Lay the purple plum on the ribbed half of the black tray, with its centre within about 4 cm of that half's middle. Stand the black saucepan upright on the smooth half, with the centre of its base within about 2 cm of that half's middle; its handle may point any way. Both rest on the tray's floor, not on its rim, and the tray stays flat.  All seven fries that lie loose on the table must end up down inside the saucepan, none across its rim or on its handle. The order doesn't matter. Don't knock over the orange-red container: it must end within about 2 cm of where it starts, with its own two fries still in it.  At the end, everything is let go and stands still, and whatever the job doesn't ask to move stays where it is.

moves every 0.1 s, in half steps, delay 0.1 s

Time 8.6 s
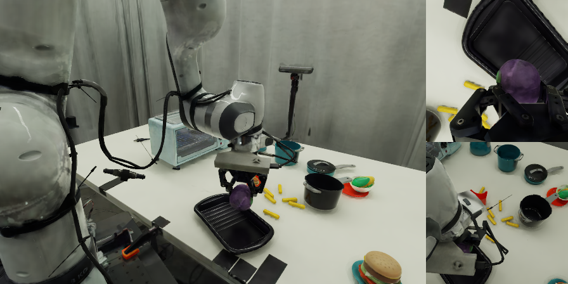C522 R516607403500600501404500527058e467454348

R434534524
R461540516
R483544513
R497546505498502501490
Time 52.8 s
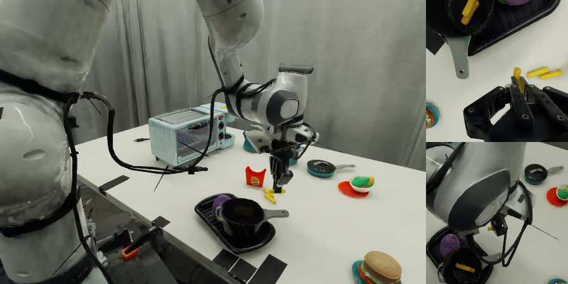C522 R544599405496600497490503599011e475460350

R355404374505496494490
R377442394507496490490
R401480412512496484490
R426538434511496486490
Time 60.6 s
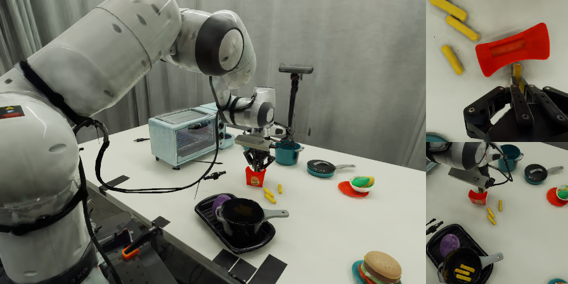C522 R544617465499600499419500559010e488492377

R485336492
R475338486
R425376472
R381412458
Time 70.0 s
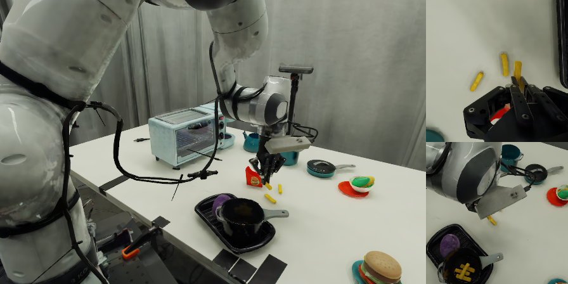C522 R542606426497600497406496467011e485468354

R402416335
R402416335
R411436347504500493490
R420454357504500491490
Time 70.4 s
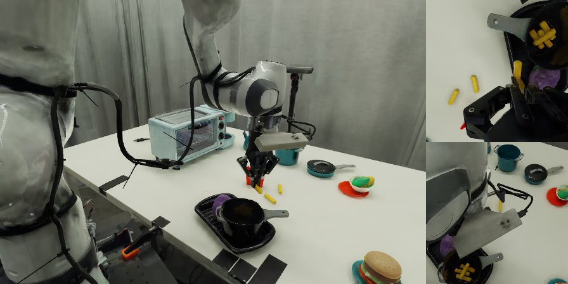C522 R528593401494600497406493468011e468453342

R447506390506500486490
R472550425509500483490
R488580458508500485490
R495594476508498491490
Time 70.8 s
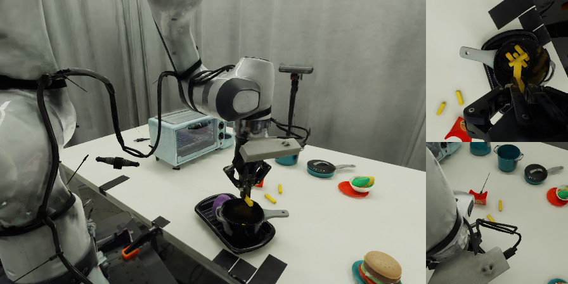C522 R520596386499600499405499468011e458448337

R500588487503500497490
R501580496500502500490
R505556503
R510534512
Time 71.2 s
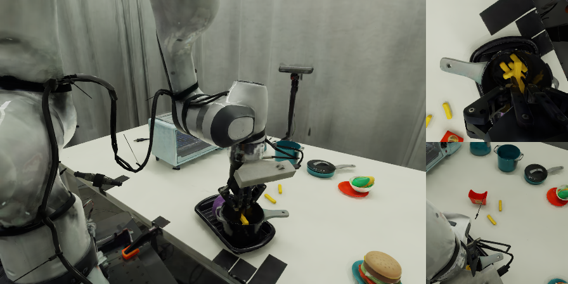C522 R518606382498600499406498466011e464450338

R514516519503504495490
R518508520505502494490
R518506520505502494490
R518506518503502495490
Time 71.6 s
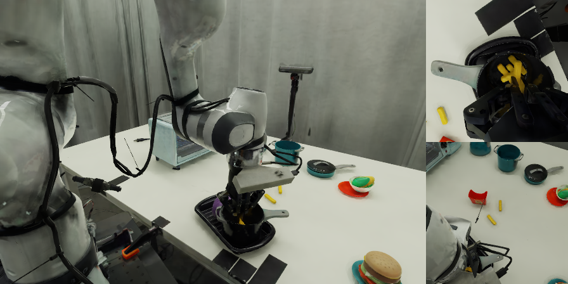C522 R517608382498600499406498466011e467451339

R515506514
R509508510
R504506505
R502504501
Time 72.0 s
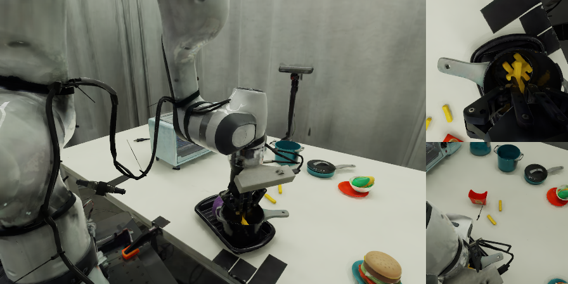C522 R519609384500600500406500467011e468452339

hold
hold
hold
hold
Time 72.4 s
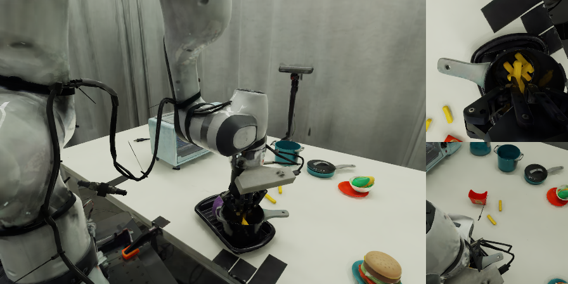C522 R519609384500600500406499467011e469452339

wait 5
R492472494499500502514
R487446491497500503514
R497410503497500505514
R507382517497496503506
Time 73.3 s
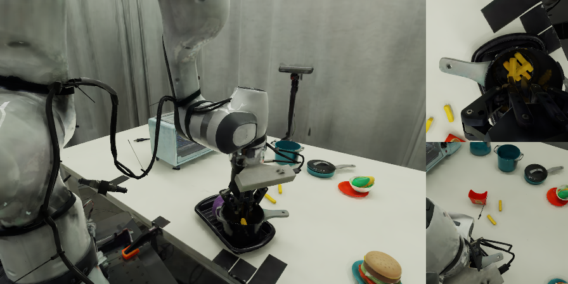C522 R519607385499600499405499468022e467451339

R537396554499492502500
R559424587499488502500
R584476623504486501500
R604522649506486500500
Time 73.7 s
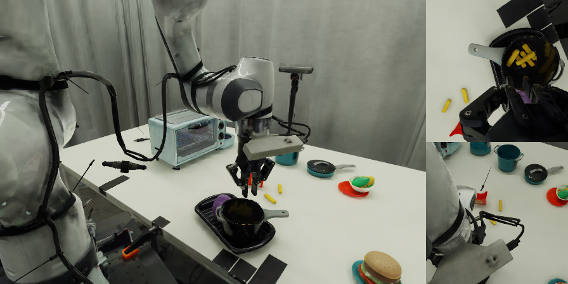C522 R528590395503600499407502464025e462449339

R605564653505486503500
R602592649502488508500
R590610628500492508500
R583616611498494509500
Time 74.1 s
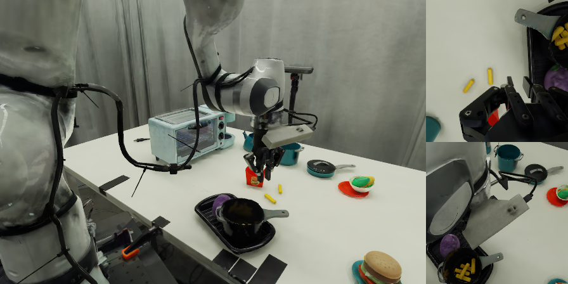C522 R540595414505600502409505458025e475457345

R561614580498496507500
R544608556498498507500
R527590534497500505500
R518572520
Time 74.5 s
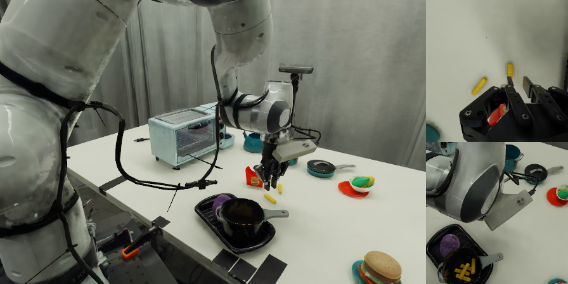C522 R548611424502600502410503456025e489470353

R509554510497502503500
R502542506497500505500
R501528504
R501516504
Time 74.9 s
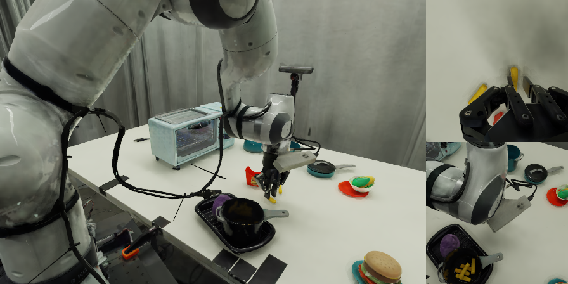C522 R548619425501600500410501456025e493476356

R504510505
R504506505
R503506503
R501506504
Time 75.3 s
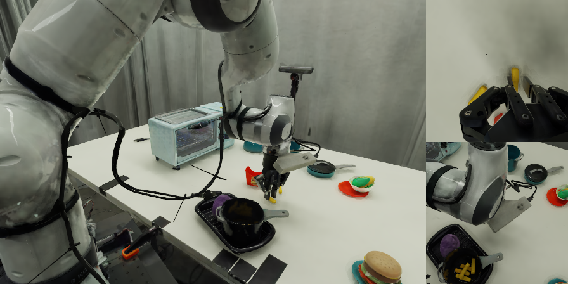C522 R549619425500600501410501456025e493477356

R501506502
R499506502
hold
hold
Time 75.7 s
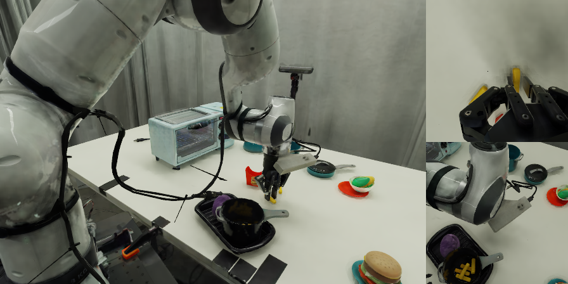C522 R549621426500600500410500456025e494478357

hold
hold
hold
hold
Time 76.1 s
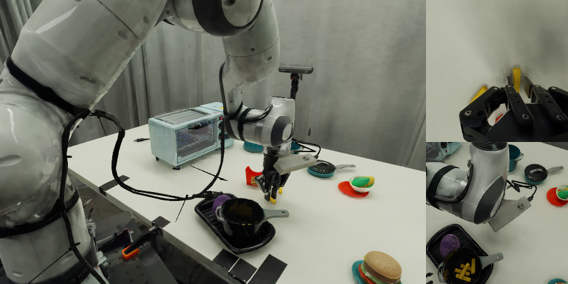C522 R549621426500600500410500456025e494478357

R499498498500500500475
R499498498500500500475
R499498498500500500479
R499498498500500500488
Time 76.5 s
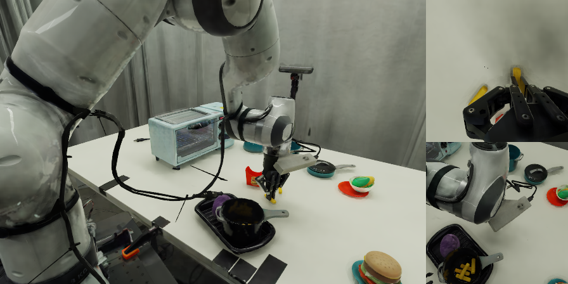C522 R549621426500600500410500456012e494478357

R499498498500500500488
R499498498500500500488
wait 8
R487474485498500501490
R475450472497500503490
R451420439
R428396413
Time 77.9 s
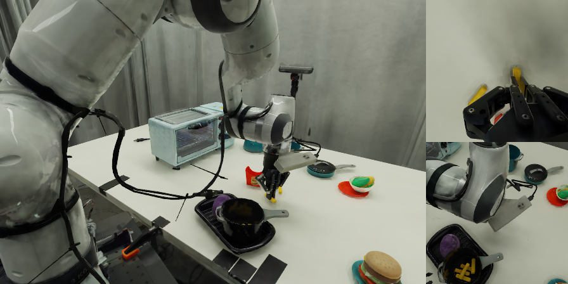C522 R548617424499600498410499456011e491474354

R404386384
R387382364
R378386354
R377388351
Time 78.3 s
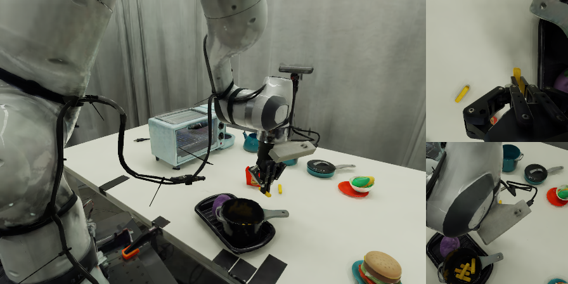C522 R539604411497600498410497456011e481462347

R384410359
R394432366
R424488397504500491490
R454538428506502486490
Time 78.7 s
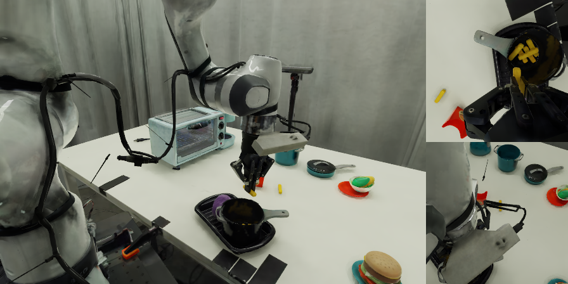C522 R522591391496600498411496455011e461448338

R477574459507502488490
R487594479506502492490
R493590490503502497490
R493584496501504502490
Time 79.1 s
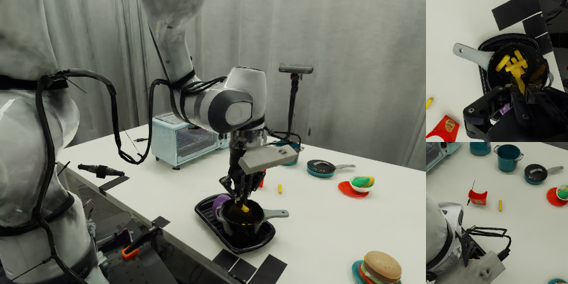C522 R519599384501600499411500454011e459448337

R495558504
R499536511
R507516517504504499490
R510506520505504496490
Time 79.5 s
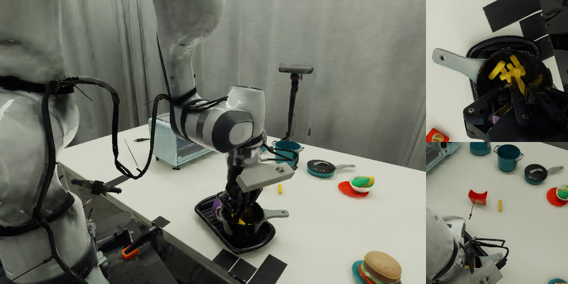C522 R516607382498600498411497454011e466451338

R511504518505504496490
R509506516503504497490
R506506513
R503506510
